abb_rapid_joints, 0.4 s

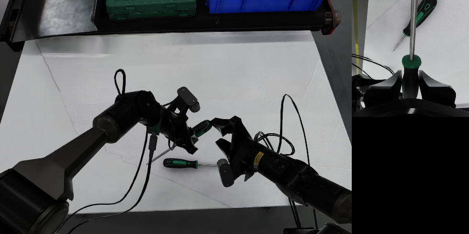R joints 36 73 -26 -10 -9 -75, 274 -82 176, 67 52 -53, -47 -26 -84, 65. L joints -34 100 -70 -37 50 45, 276 -7 154, 2 -53 -85, 84 47 -27, 29. Camera 26 31 790, 44 0 -90, -3 -100 -1
T_ROB_R: MoveAbsJ [36.3,73.3,-25.7,-10.1,-8.8,-74.6], vmax, fine, tool0;
T_ROB_R: g_MoveTo 65.2;
T_ROB_L: MoveAbsJ [-33.5,100.2,-69.5,-37.3,49.7,44.5], vmax, fine, tool0;
T_ROB_L: g_MoveTo 28.8;

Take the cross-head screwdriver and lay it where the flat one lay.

T_ROB_R: MoveAbsJ [38.8,81.1,-36.0,-5.8,6.2,-66.2], vmax, fine, tool0;
T_ROB_R: g_MoveTo 66.4;
T_ROB_L: MoveAbsJ [-29.6,103.0,-70.5,-27.8,47.1,29.8], vmax, fine, tool0;
T_ROB_L: g_MoveTo 0.0;
